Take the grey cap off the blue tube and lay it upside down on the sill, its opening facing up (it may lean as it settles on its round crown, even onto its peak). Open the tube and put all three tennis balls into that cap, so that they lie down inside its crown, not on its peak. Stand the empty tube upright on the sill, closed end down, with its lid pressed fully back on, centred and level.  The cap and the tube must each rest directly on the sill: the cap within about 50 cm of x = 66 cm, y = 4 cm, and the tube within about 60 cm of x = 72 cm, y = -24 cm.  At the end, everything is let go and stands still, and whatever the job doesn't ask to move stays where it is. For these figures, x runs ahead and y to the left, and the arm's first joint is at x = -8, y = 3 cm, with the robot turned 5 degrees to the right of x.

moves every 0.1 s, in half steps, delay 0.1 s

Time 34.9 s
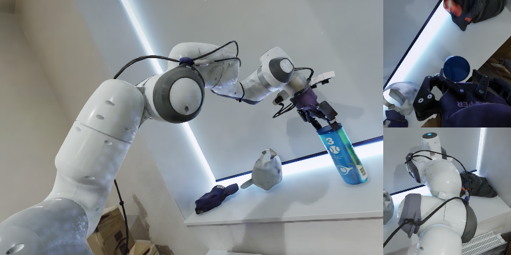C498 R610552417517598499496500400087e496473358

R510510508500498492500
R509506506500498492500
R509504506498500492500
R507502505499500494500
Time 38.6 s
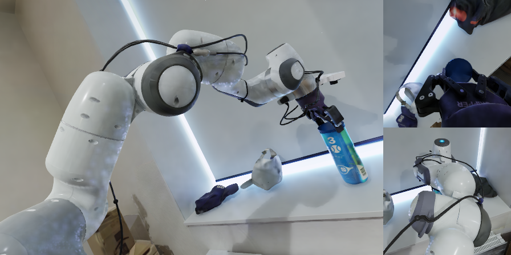C498 R613553418524595520494522403077e496468348

R483476508499494504490
R468462502487494505490
R455450499475494505490e478468521
R448448496471496506490e472460522
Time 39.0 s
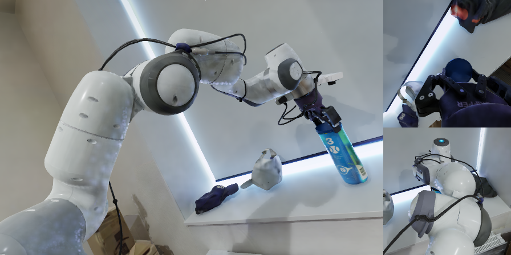C498 R611551419522596517496518402077e495467349

R450450494472498504490
R456458493478500502490
R463470487482500502490
R470476484484502501490
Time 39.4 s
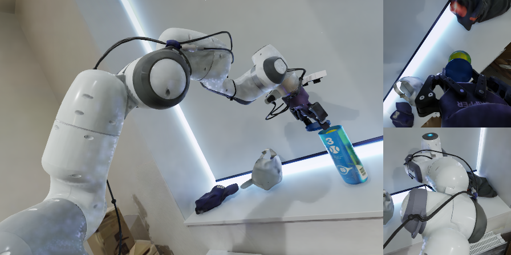C498 R604547420521597508497508400077e492463351

R474478483486502503490
R475476487486502503490
R475474489488500500490
R478474490488500500490
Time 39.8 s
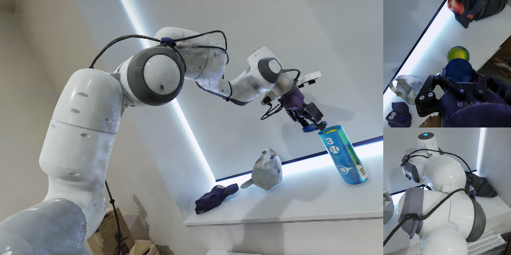C498 R601547420521598503497504400077e490461352

R484476491490500500490
R490478490492502502490
R494478491494502501490
R496480491
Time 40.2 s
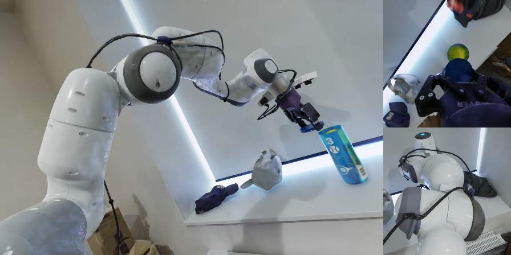C498 R600546419521598502497502400077e489459352

R496480493
R497480495
R498484498
R500492502
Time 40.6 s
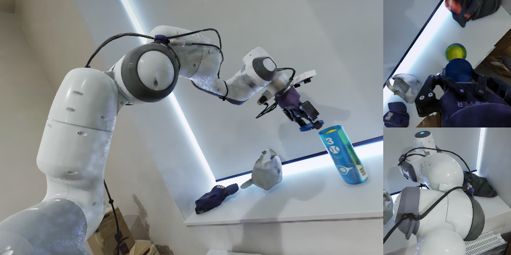C498 R599544418521598499496500400077e488458352

hold
R505504503
R505504503
R505504503
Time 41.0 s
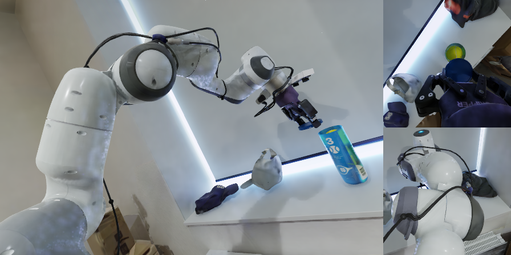C498 R599543418521598498496499400077e488458352

R505504505
R503504505
R503504505
R503504505
R503504504
R501504504
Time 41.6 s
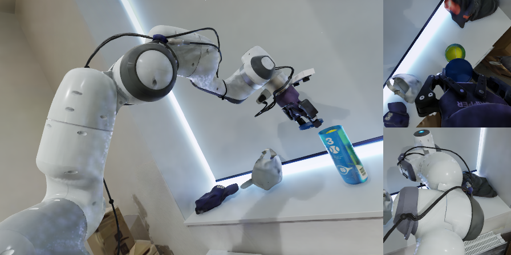C498 R599543418521598499496500400077e488458352

hold
hold
hold
hold
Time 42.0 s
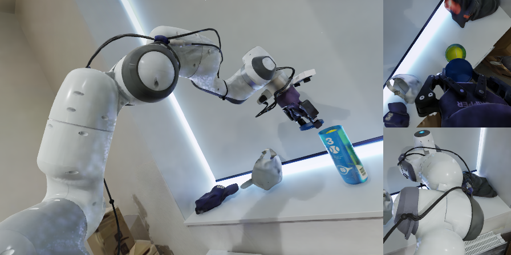C498 R599544419521598499496500400077e488458353

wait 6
R470508502
R442518506
R416526507
R425520501
R426532497
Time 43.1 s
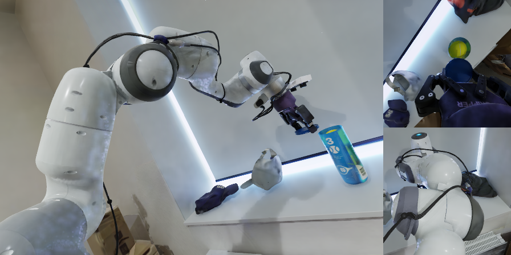C498 R592547422518598499498500400077e487457352

R431544492501504494490
R429562492501504494490
R445550489501502494490
R457558488499502494490
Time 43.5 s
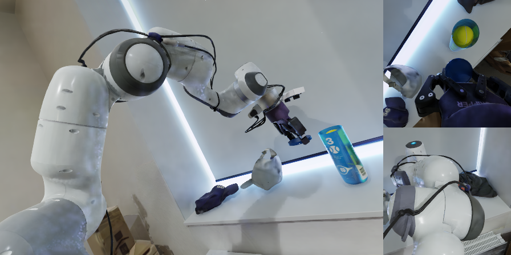C498 R584555424517598500497501400077e485454352

R471564486498502492490
R475576487498502490490
R482564489498502490490
R485572497498502492490
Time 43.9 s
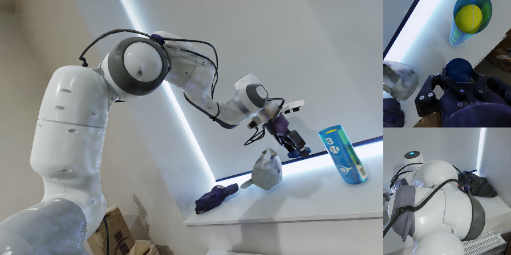C498 R579565422517598499497500400077e485454352

R490580502500502492490
R491590506500502492490
R495576505500500492490
R495580505501500494490
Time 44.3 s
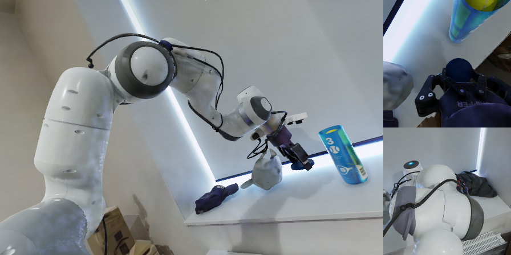C498 R577576423517598499496499400077e488458353

R495582507503500493490
R495586507502500491490
R497574507502500491490
R497568505502500491490
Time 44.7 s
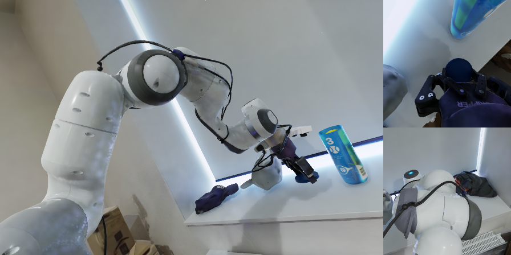C498 R575588423518598499497499400077e491462355

R501556504503500493490
R505548503503500493490
R507542505503500493490e506518519
R509536506502500491490e504516520
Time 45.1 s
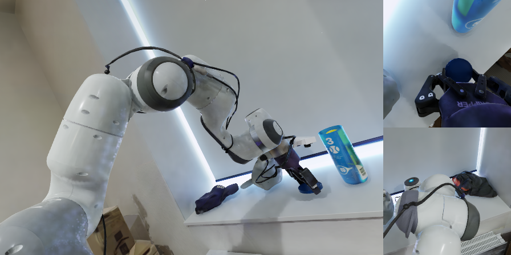C498 R574596423517599499497499400077e493466356

R510530508500500492490
R508524509503502493490
R508522509503502493490
R509522506503500493490
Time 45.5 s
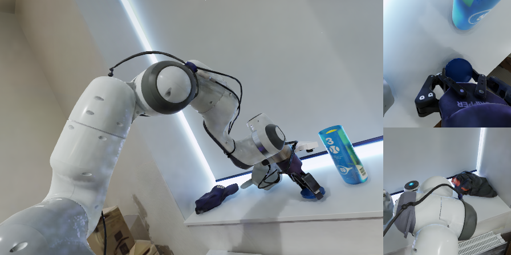C498 R574600423517598498496499400077e494468358

R509522506503500493490
R509518506502500491490
R509512506502500491490
R509508506502500491490
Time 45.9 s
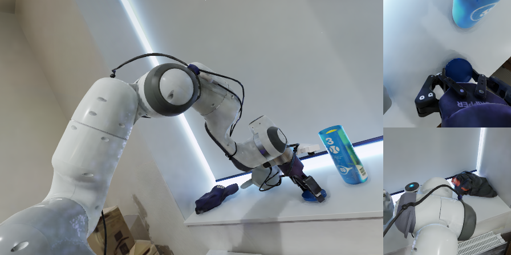C498 R574602423517598498496499400077e494469358

R509504506503500493490
R509504506503500493490
R509504506503500493490
R507504505501500494490
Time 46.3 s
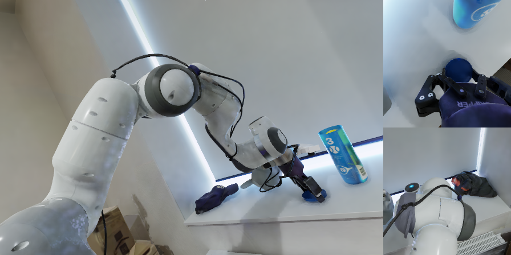C498 R575602423519598499496500400077e494470359

R505504503
hold
hold
hold
